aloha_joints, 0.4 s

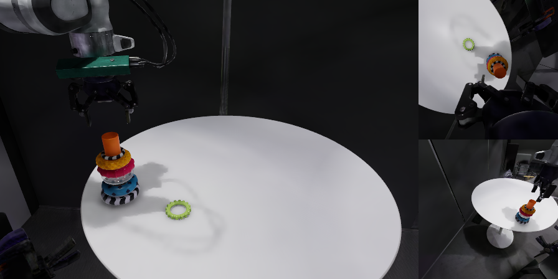R joints 12 -3 6 -141 -1 139 -37, 452 142 222, 1 -1 -100, -83 56 -1, 88. Camera 195 -478 520, 61 63 -48, 72 -69 1
[0.202, -0.061, 0.106, -2.465, -0.013, 2.426, -0.649, 1.00]

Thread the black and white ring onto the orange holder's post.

[0.202, -0.071, 0.105, -2.467, 0.011, 2.411, -0.678, 1.00]
